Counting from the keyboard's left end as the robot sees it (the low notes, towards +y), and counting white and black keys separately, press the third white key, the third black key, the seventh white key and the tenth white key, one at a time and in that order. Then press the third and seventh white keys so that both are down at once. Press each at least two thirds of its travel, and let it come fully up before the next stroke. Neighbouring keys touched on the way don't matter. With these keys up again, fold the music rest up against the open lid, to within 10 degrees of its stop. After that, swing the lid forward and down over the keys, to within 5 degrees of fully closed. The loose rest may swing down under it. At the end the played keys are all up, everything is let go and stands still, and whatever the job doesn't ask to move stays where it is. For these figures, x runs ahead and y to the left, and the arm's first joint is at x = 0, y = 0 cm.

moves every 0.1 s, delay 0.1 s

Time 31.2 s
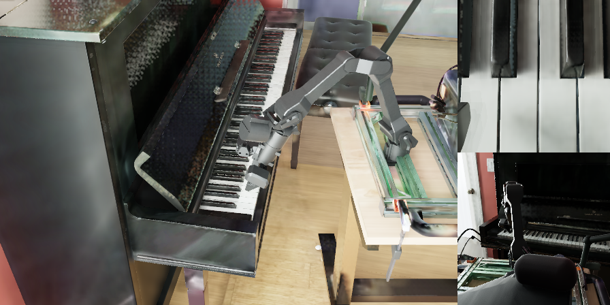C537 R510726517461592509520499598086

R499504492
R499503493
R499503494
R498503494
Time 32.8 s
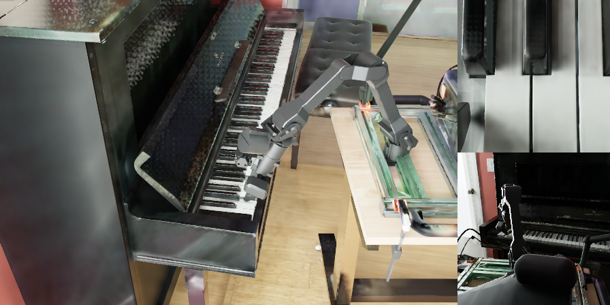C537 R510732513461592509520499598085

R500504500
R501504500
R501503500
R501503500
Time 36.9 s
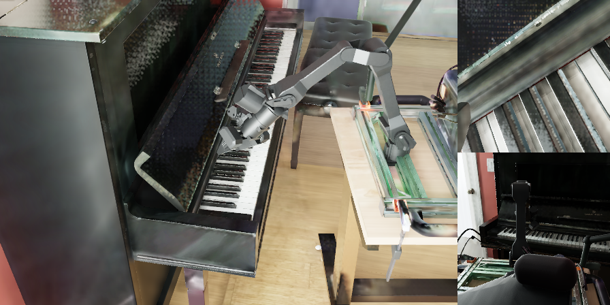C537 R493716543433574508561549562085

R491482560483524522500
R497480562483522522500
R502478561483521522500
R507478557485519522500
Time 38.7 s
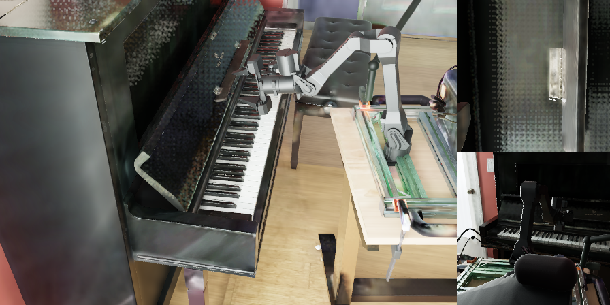C537 R500695597410523536522597493085

R485499503
R490500502
R490499502
R488500503
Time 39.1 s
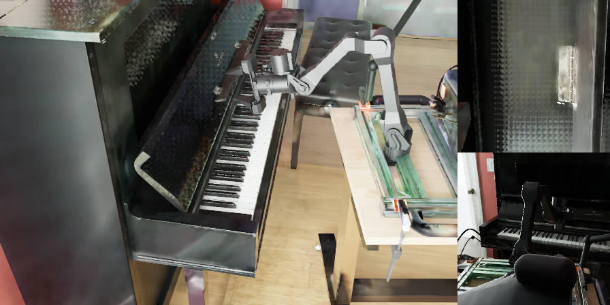C537 R496695597410523536522597494085

R486499503
R488496503
R490491502
R491490502
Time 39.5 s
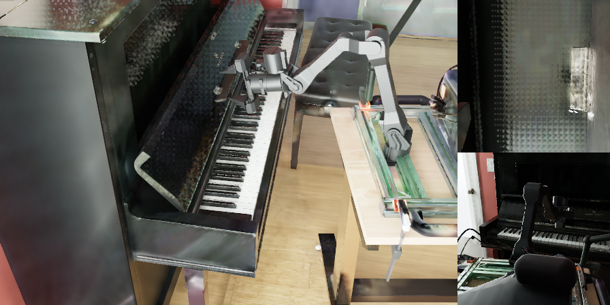C537 R491694598410523536523597494085

R495489502
R497486501
R498483501
R494485501
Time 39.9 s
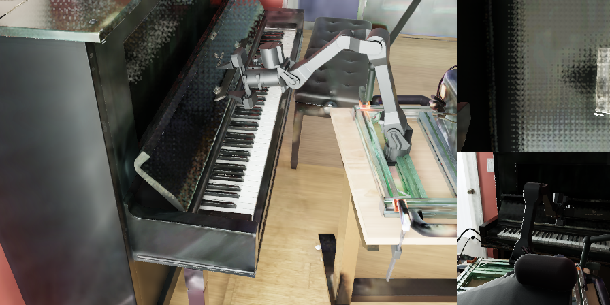C537 R489689599410524536523597494086

R490487502
R490489502
R489493502
R488494503
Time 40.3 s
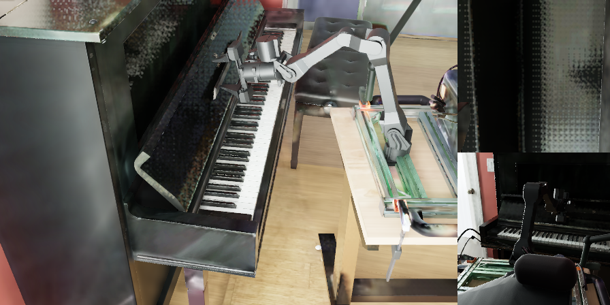C537 R485685600410523536523597494086

R487494503
R489492502500500498500
R491490502499500495500
R492488502499500494500
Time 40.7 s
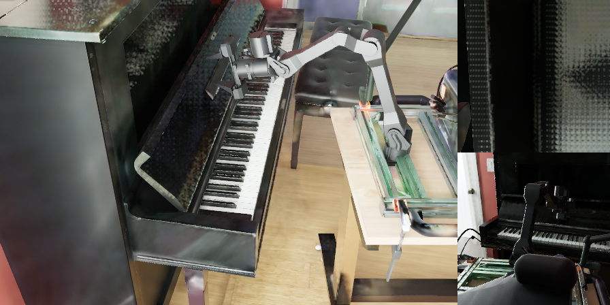C537 R480682600410525536524597493086

R495493501500500496500
R495493502499500495488
R493491502498500492488
R496492501499500494500
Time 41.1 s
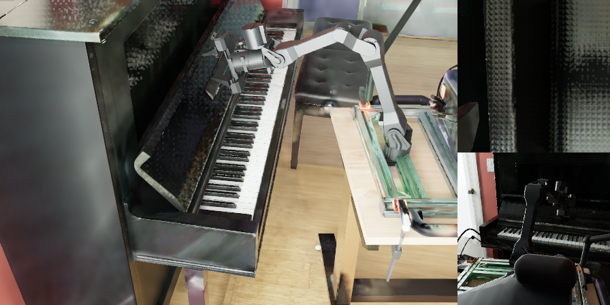C537 R478678601413534535534594491069

R497497501500500496490
R495499502500500496485
R494497502499500496500
R495497501499500497505
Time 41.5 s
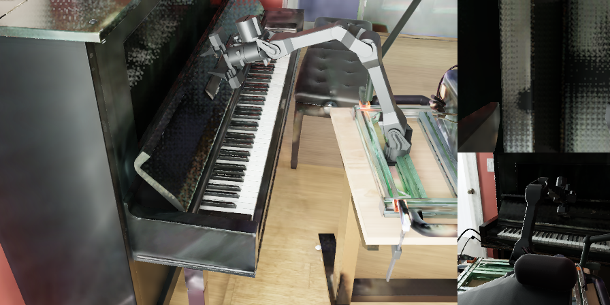C537 R476677601415539535538592491058

R496499501500500497500
R496499501
R497499501500500498500
R497499501499500498487
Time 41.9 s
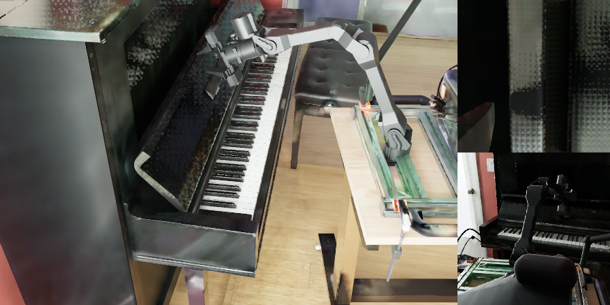C537 R474677602416542534542590490060

R497499501499500497487
R496500502
R496500501500500497505
R496500501
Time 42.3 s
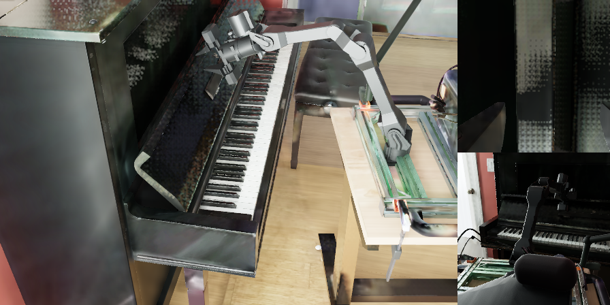C537 R473676602417545534544589489049

R496498501500500497500
R496499502
R496499501500500498500
R498499501
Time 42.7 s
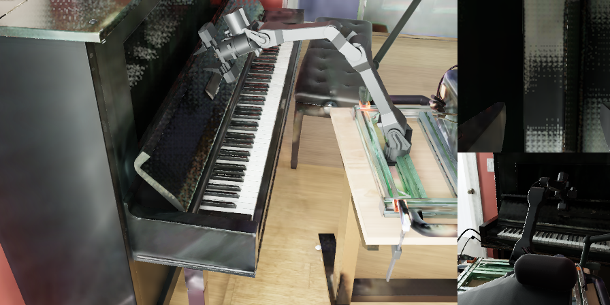C537 R471676602419548533547587489049

hold
hold
hold
R498501500500500500488
R497501500500500500488
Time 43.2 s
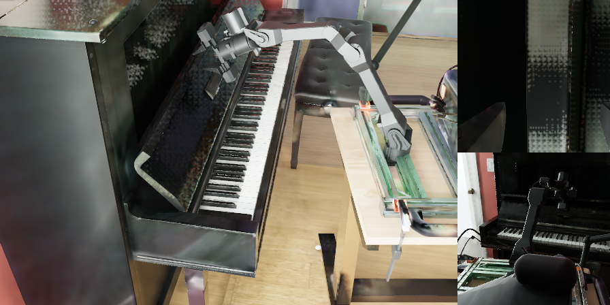C537 R471676602419549533548587489038

R498501501500500500493
R498501500
R498501500500500500491
R499501501
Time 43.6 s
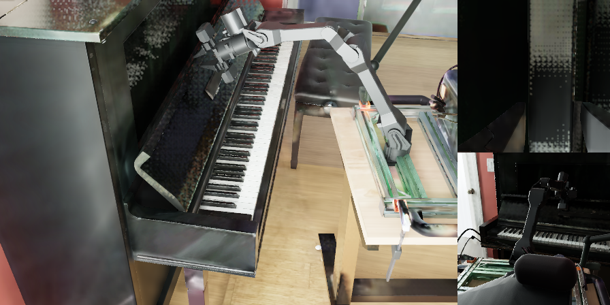C537 R470677602419548533548587489029

R499501501500500500493
R500500501500500500495
R503499500500501499489
R505497499500501500489
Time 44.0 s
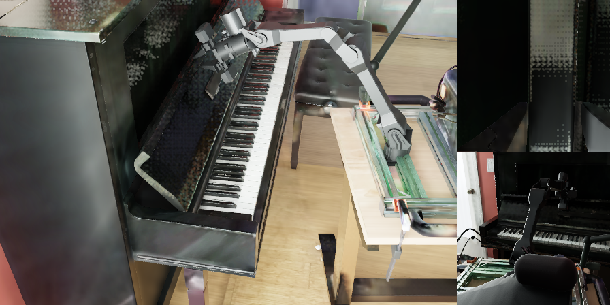C537 R470676602419548533548587490026

R509496499500500500488
R514494498499500500489
R515493497499500500490
R515494498500500499491
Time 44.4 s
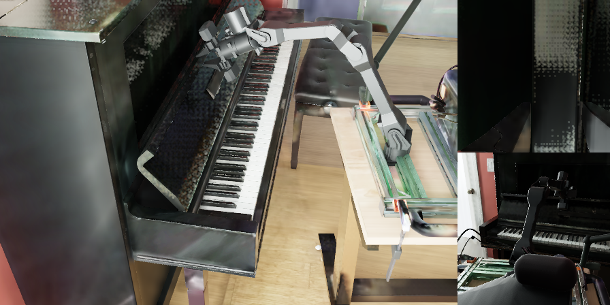C537 R473674602419548534547588490022

R514495498
R515495498
R515495497499500500490
R516496498
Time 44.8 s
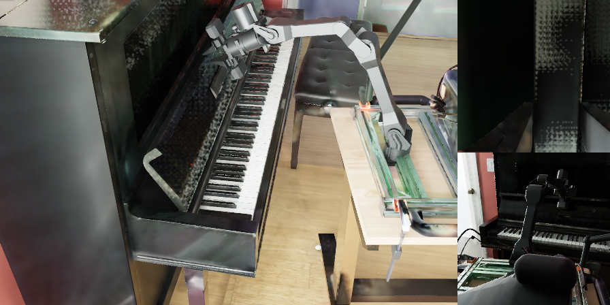C537 R478672601419548534548587490021

R516497498
R516497498
R516497498
R516498497500501501490
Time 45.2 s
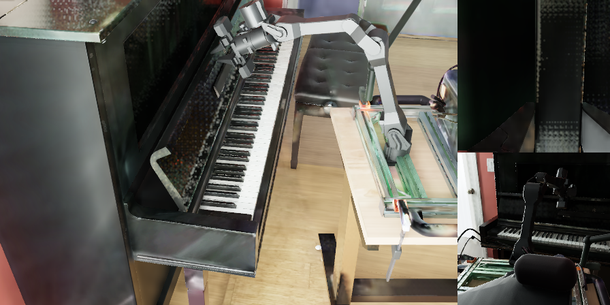C537 R484670599419548533548587490019

R516498498501501504490
R516499497501500505490
R515499497501500504490
R515499497501500505490
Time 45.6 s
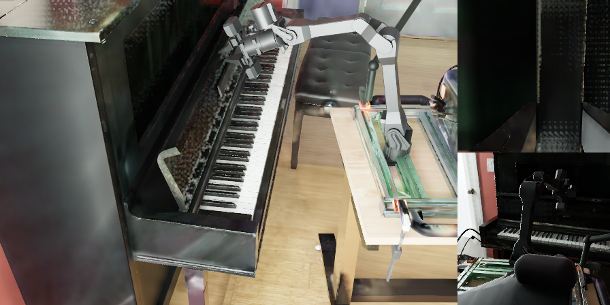C537 R490669598416543534542590491018

R515500498501500506490
R516501497501500507490
R516500497501500507490
R516502497501500506490
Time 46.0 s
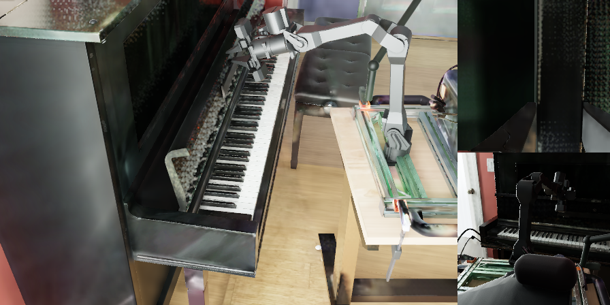C537 R495669597413535535535593492018

R515501498501500506490
R515502498501500506504
R515503498501500506500
R516504498501501506500
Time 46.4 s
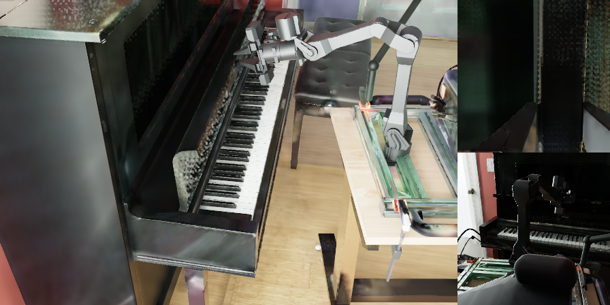C537 R501670596410527535526596494018

R516504498501501506490
R515505498501500505490
R514505497
R515505498
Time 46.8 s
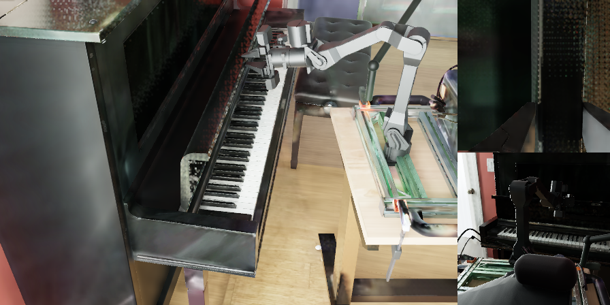C537 R507671595408519535518598495018

R510503499500501500504
R510505499
R512506499
R509505499
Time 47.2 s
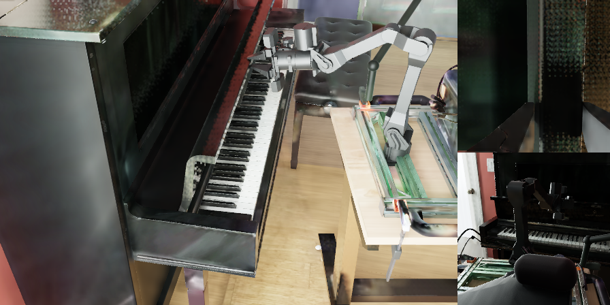C537 R511673594409519536518598495020

R508504499499500496507
R510505499498500492500
R512506498498500490514
R511507498498500490500
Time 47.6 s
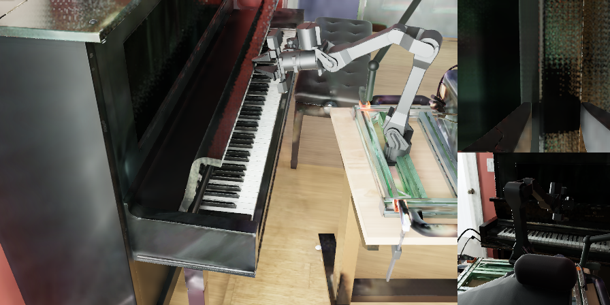C537 R515675593410528535527596493026

R509507499498500490500
R508505499498500490493
R500500500500500500493
R500500500500500500494
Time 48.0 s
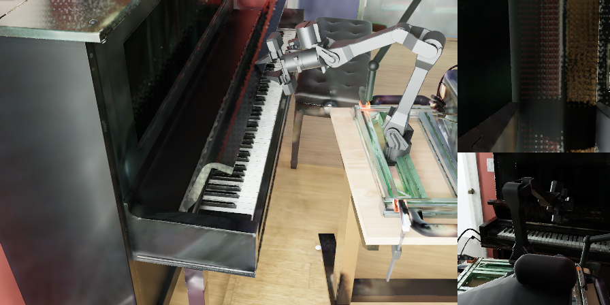C537 R519679593415539535538592490036

R495495501501500501504
R491492502
R494496502
R496498501
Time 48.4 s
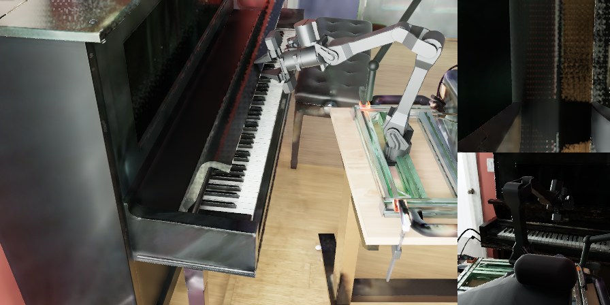C537 R516677593414537535536593491032

R499500500
hold
R501501500499500498514
R504502499499500495507
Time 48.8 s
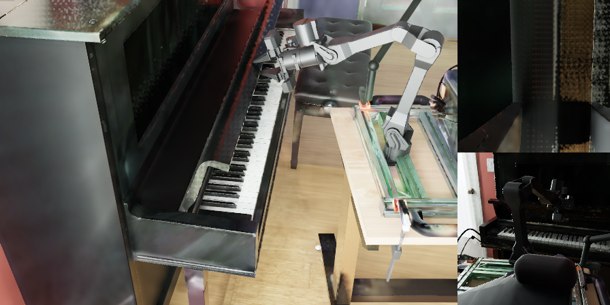C537 R516676593414537535536593491035

R506504499499500492507
R507507499498500491500
R506503499498500492511
R505503499499500492506
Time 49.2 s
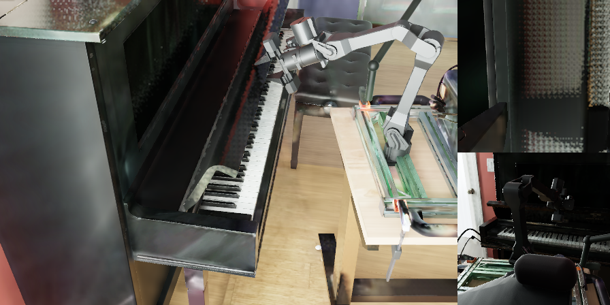C537 R519680593419549534548587488048

R504502499499500492513
R504502499499500492506
R505501499500500496510
R505501498
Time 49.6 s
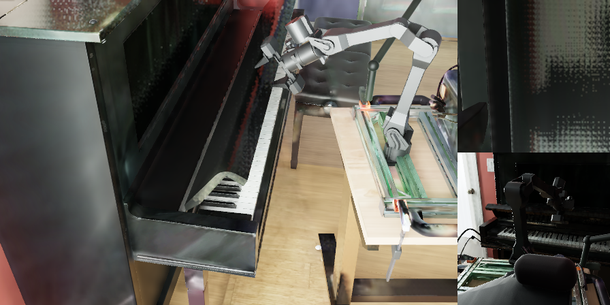C537 R521685592427560532559579485067

R504497499
R504497499
R503496499
R503496499
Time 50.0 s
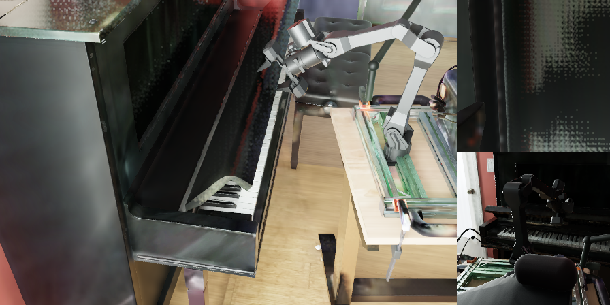C537 R524687592428561532560578485070

R503497499
R502495500501499503506
R501495500501499503506
R501495500
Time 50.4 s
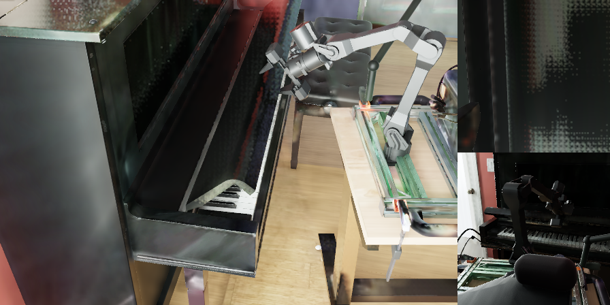C537 R525689591428561532560578486078

R501495500
R500494500
R500494500
R500494501501500502504
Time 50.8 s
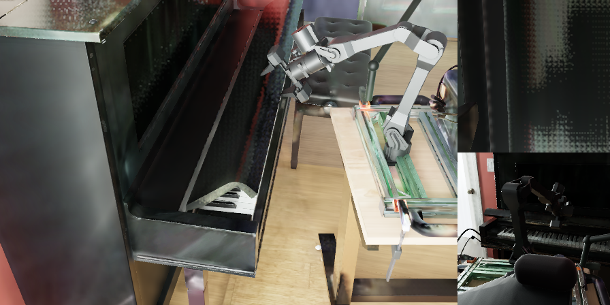C537 R527691591428562531560578486077

R500494500
R500494500
R500495501
R500494500501500503500
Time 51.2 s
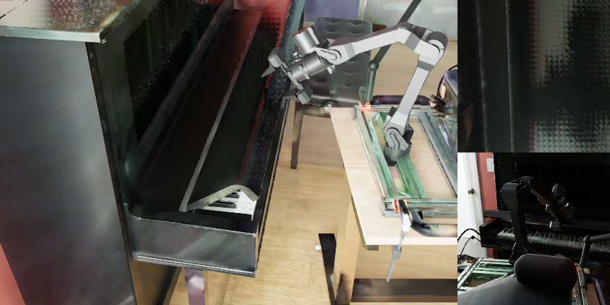C537 R528693591428562531561578485082

R500494500501500503500
R499493501501500503500
R498491501501500503500
R498490501
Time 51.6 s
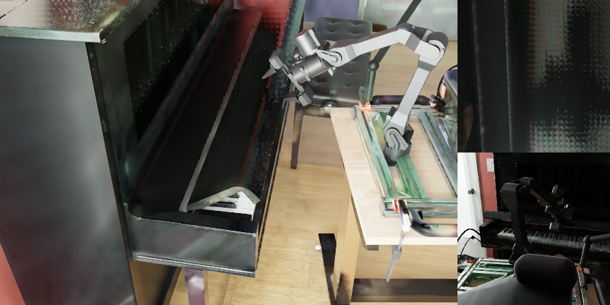C537 R528694591428562531561578485083

R497490500501500503500
R497490501501500503500
R497490501501500503500
R498492501
R499493500
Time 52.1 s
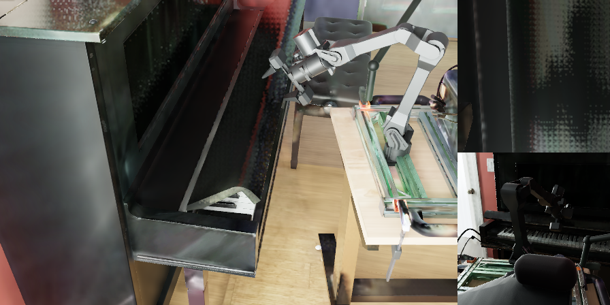C537 R528694591428562532561578485083

R499495500
R499497500
hold
hold
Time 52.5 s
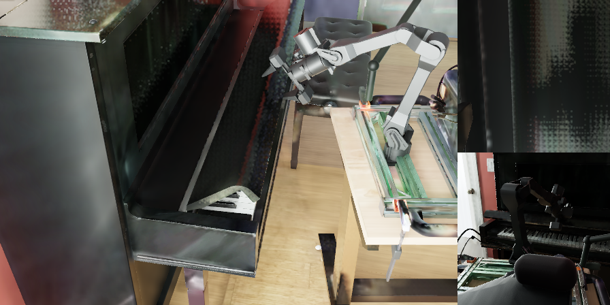C537 R528692591427561532560579485083

R502505500501500501500
R505510499501500503500
R506510499501500503500
R506513499500500504500
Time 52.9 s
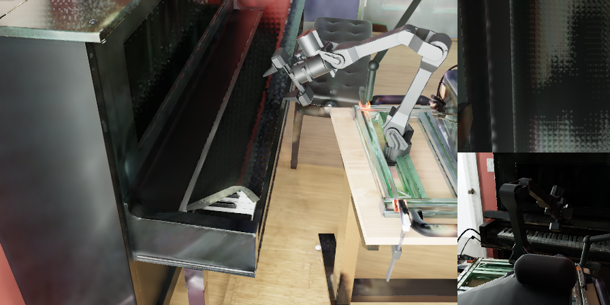C537 R529693591425557533556582487083

R507515499501500506500
R508516498501500507500
R508516498501500506500
R508517498501500506500
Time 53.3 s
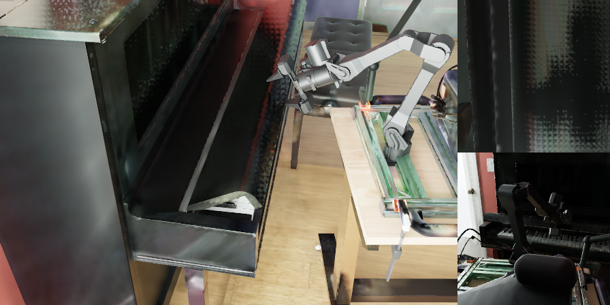C537 R531698590419548534547587489083

R507516498501500507500
R507517499501500507500
R507518499501500507500
R506517498501500506500
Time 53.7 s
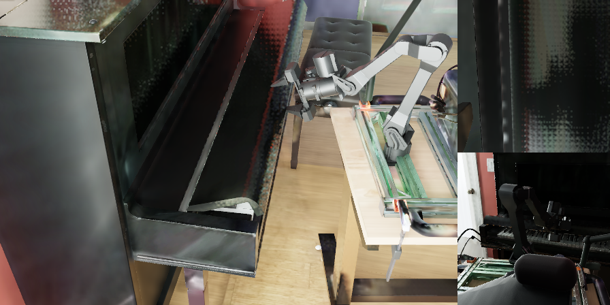C537 R533703590414538534537592491083

R505518498500500503500
R504517499
R503517499499500500500
R503514499
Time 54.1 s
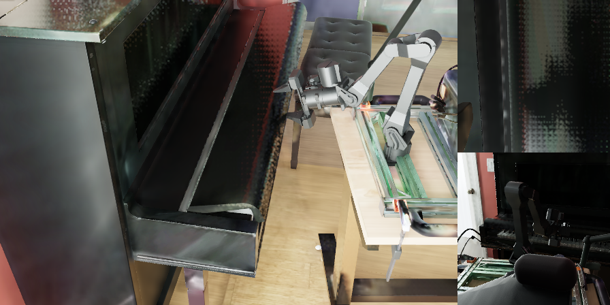C537 R534707589413534535533594491083

R502513499
R502513499
R502514499
R502513499
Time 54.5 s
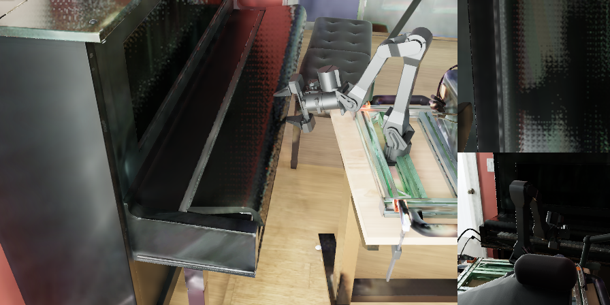C537 R534710589412533535532594492083

R502513499
R502511499
R503511499
R503510498
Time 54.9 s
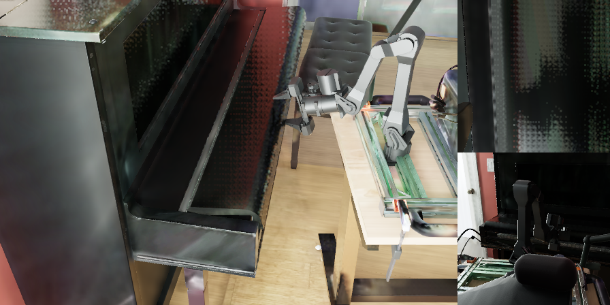C537 R534713589412533535532594492083

R503511499
R503511499
R503511499
R504511498
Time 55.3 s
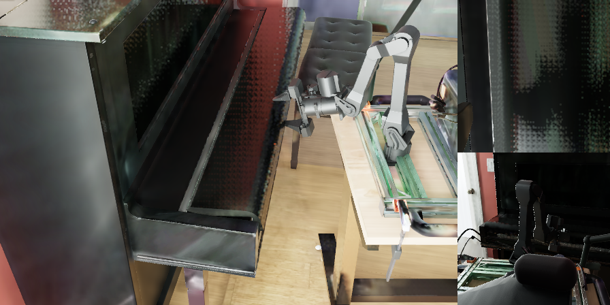C537 R534714589412532535531595492083

R504511498
R505511498
R505512498
R505512498
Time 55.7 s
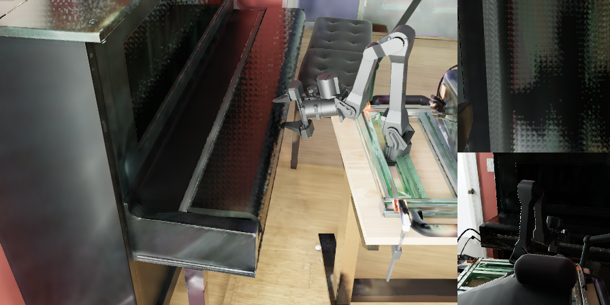C537 R534715589412532535531595492083

R505512498
R505511498
R505510499
R504509498
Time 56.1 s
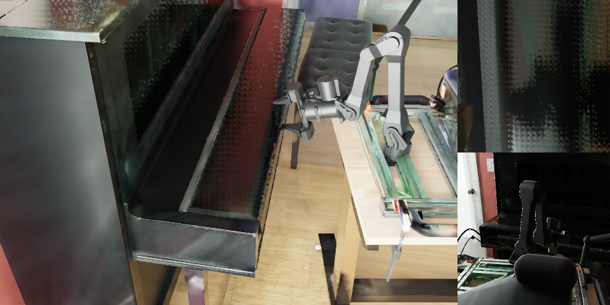C537 R534717589412532535531595492083

R504508498
R504508498
R504507499
R504507499
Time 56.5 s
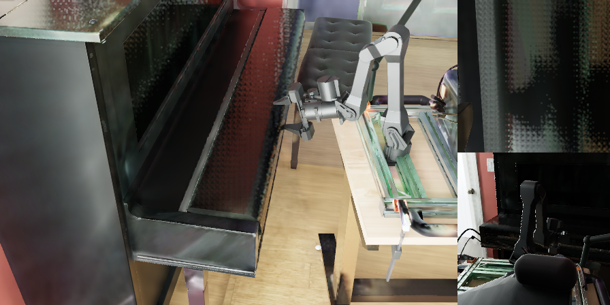C537 R534718589412532535531595491083

R503505499
R502504499
R501503499
R500502499
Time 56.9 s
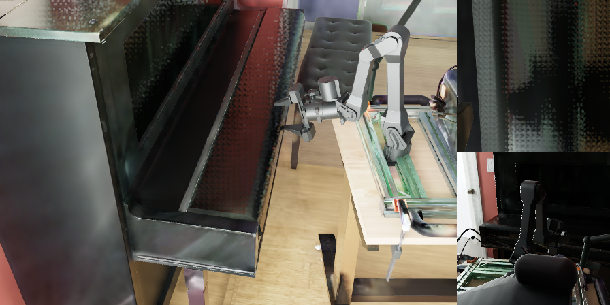C537 R535718589412532535531595491083

hold
R506502499
R510502498
R511502498
R510499497
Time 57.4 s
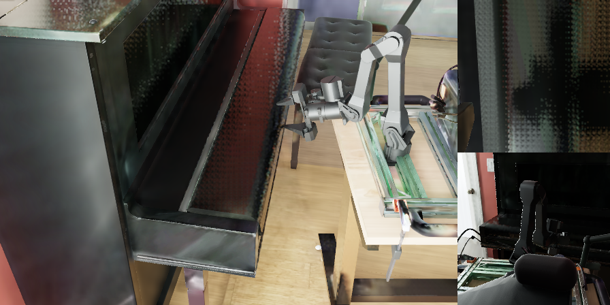C537 R537717589412531535530595492082

R511495497
R512494497
R509493497
R506490498
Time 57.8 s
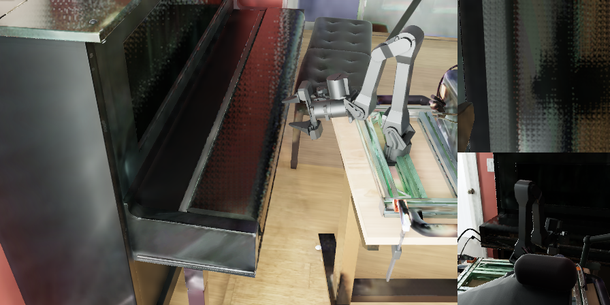C537 R541714588412531535530595492082

R505489498
R505489498
R503494499
hold
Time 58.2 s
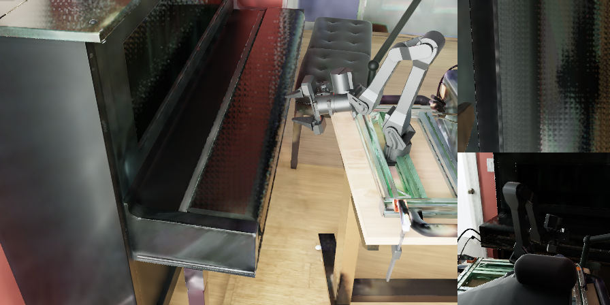C537 R543710588412531535530595492082

R500502500
R501503499
R501502499
R500502499
hold
